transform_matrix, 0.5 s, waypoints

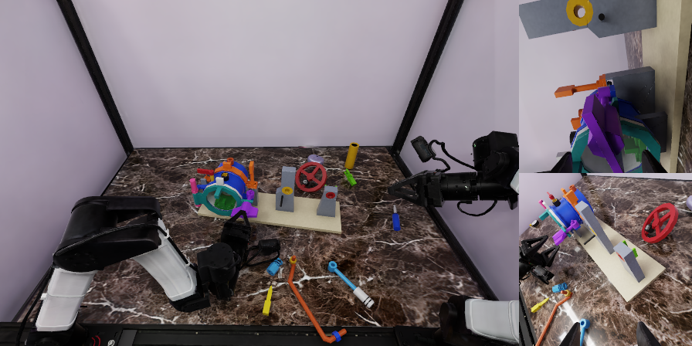R 262 -328 217, 45 76 -47, 67 -63 -39, 42. L 265 44 95, 99 -15 -2, 0 15 -99, 55. Camera -173 -25 634, 76 3 -65, 2 -100 -2
right matrix: 0.592 0.669 0.449 0.262 0.140 -0.634 0.761 -0.328 0.793 -0.388 -0.469 0.217; gripper: 0.042
left matrix: -0.150 0.001 0.989 0.265 -0.977 0.151 -0.149 0.044 -0.150 -0.989 -0.021 0.095; gripper: 0.055

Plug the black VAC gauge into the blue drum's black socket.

right matrix: 0.592 0.669 0.450 0.263 0.142 -0.636 0.759 -0.327 0.794 -0.385 -0.471 0.217
left matrix: -0.084 -0.038 0.996 0.235 -0.985 0.152 -0.078 0.055 -0.149 -0.988 -0.050 0.122
